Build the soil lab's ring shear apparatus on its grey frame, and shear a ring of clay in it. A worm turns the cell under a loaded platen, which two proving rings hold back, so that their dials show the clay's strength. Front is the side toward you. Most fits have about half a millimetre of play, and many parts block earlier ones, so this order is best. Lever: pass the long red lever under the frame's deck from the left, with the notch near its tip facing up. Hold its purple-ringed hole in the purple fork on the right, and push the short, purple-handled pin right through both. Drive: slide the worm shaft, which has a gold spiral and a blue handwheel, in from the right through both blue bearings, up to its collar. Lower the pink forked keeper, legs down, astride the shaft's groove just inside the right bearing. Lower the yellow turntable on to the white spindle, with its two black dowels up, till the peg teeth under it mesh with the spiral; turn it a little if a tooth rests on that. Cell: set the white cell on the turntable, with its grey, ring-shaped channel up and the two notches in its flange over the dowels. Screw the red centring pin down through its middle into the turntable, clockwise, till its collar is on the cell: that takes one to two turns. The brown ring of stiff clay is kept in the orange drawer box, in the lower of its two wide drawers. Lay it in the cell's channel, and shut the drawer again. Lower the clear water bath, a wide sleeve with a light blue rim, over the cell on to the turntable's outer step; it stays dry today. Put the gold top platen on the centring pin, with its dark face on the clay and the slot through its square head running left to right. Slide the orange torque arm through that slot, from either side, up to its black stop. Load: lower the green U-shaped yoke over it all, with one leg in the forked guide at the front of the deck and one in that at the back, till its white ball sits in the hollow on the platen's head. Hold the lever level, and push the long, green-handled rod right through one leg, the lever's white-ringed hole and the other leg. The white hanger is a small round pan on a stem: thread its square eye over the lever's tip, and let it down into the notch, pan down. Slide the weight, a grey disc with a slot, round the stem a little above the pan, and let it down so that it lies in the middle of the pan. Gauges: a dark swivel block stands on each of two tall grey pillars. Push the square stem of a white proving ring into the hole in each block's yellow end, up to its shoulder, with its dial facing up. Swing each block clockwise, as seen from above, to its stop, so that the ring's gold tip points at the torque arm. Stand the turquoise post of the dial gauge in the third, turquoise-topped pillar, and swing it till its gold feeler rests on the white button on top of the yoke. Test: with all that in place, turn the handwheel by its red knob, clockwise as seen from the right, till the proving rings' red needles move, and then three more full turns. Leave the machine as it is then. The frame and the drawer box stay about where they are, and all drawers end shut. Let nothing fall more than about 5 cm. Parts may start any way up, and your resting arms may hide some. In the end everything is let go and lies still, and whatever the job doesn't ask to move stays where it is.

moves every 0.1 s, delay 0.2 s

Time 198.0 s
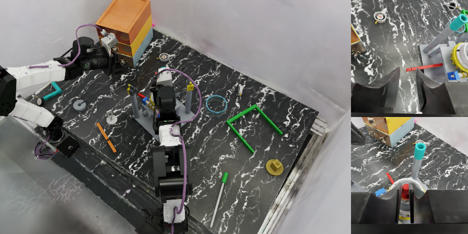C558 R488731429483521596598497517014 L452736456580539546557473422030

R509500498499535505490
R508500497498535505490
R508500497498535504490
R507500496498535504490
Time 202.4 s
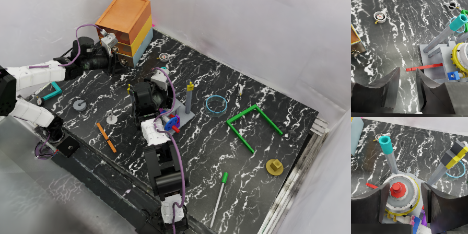C558 R494732427531529591595500468060 L452736456580539546557473422030

R470498500503434499500
R468498495503433499500
R468500493502433499500
R469502493501433499500
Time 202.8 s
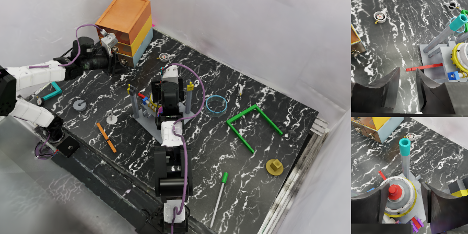C558 R494731429482528594598500519060 L452736456580539546557473422030

R472507488499439500500
R475511483498446501500
R479513479496457502500
R483514479495467503500
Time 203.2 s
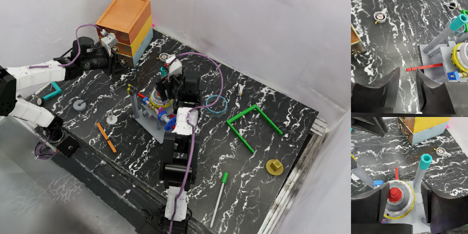C558 R490728432437526573575495566060 L452736456580539546557473422030

R488513481495478504485
R492513483495486505485
R495512486495491505489
R497510491495494504500
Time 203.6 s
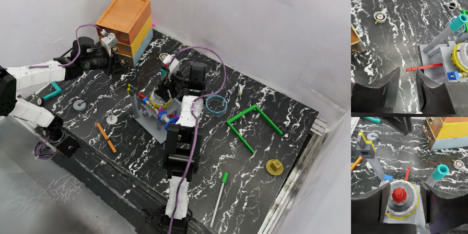C558 R486729430420528553553494584052 L452736456580539546557473422030

R499510493495495504500
R499509494495496504500
R499507496496497504500
R499504497497498503500
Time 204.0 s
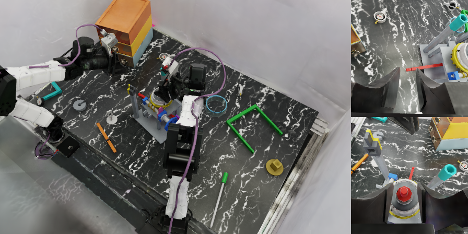C558 R485730428417528549550496587045 L452736456580539546557473422030

R499500498
R499498499
hold
R500499501501500500460
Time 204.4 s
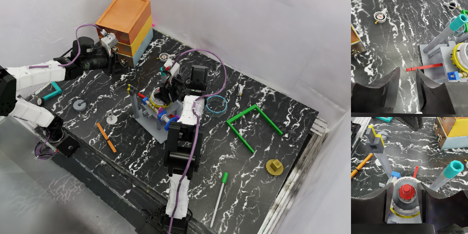C558 R485732426415527546548500588045 L452736456580539546557473422030

R501500501500501500460
R501500501500501500466
R500500501500501500488
R500500501500501499488
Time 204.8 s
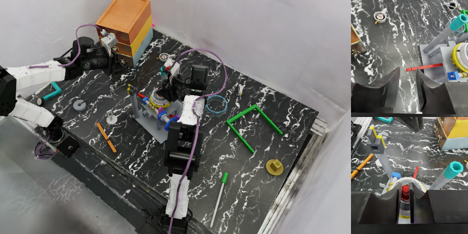C558 R485731426415526546547500588014 L452736456580539546557473422030

R500500501500501499488
R500500501500506500490
R501500502500512500490
R502501503500521500490
R503500503500530499490
R505500505499537499490
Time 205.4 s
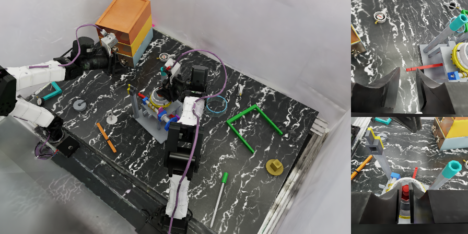C558 R485731427417525549551500586014 L452736456580539546557473422030

R507500506498540500490
R508499506498541502490
R509499505498542503490
R509499504499542503490
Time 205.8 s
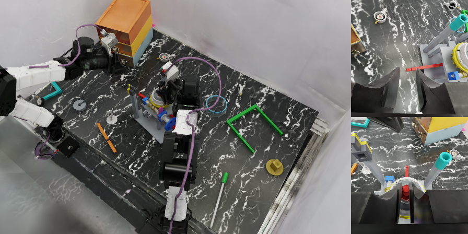C558 R486731428435526571573498568014 L452736456580539546557473422030

R509499503500543503490
R510499502500542502490
R510499501500542502490
R510500499501542502490
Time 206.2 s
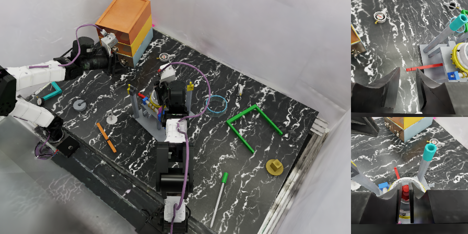C558 R487731429464527589592499538014 L452736456580539546557473422030

R510500498501542502490
R510500497502542502490
R510500496502542503490
R510500496501542503490
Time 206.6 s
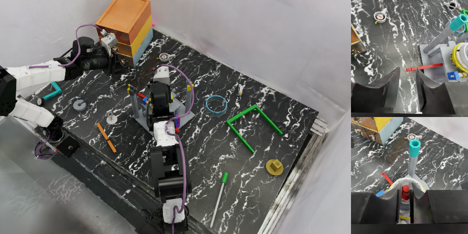C558 R488731429498527596600498503014 L452736456580539546557473422030

R510501496501542503490
R509501494501542502490
R509501493501542502490
R508501493502539502490
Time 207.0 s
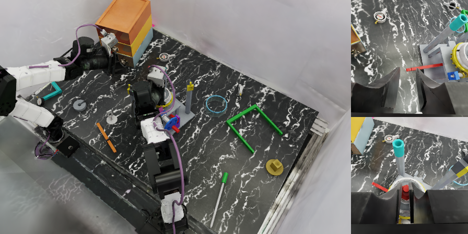C558 R490731429532527591594498467014 L452736456580539546557473422030

R507501492502537502490
R505500492503530502490
R504501492504523501490
R502500493505515501490
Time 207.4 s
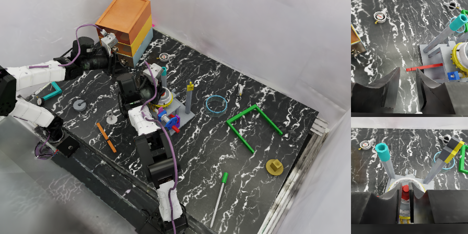C558 R492731429562528574577496437014 L452736456580539546557473422030

R501500494504509501490
R500500495503506500528
R499501496502504499528
R499500496501503498525
